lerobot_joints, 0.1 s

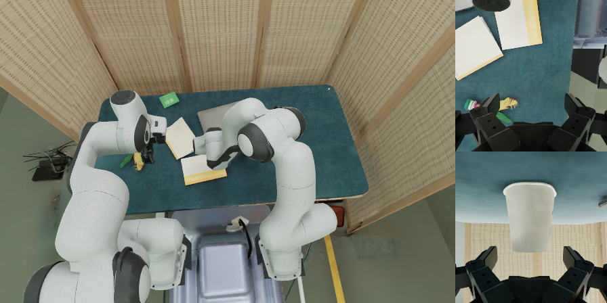R joints 13 35 21 -123 -71 88 -64, 468 -205 87, 18 -94 -29, 98 19 0, 85. L joints 0 -41 -1 -154 0 113 44, 330 250 298, 0 0 -100, -100 -2 0, 85. Camera -156 -15 1180, 47 -3 -88, -7 -100 0
{"right_j1.pos": 12.7, "right_j2.pos": 35.0, "right_j3.pos": 21.0, "right_j4.pos": -123.0, "right_j5.pos": -70.7, "right_j6.pos": 88.0, "right_j7.pos": -63.6, "right_grip.pos": 100, "left_j1.pos": 0.2, "left_j2.pos": -40.7, "left_j3.pos": -0.6, "left_j4.pos": -154.1, "left_j5.pos": -0.3, "left_j6.pos": 113.3, "left_j7.pos": 44.1, "left_grip.pos": 100}

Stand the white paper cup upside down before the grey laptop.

{"right_j1.pos": 13.9, "right_j2.pos": 31.7, "right_j3.pos": 22.8, "right_j4.pos": -122.8, "right_j5.pos": -67.5, "right_j6.pos": 85.4, "right_j7.pos": -66.0, "right_grip.pos": 100, "left_j1.pos": 0.2, "left_j2.pos": -40.7, "left_j3.pos": -0.6, "left_j4.pos": -154.1, "left_j5.pos": -0.3, "left_j6.pos": 113.3, "left_j7.pos": 44.1, "left_grip.pos": 100}
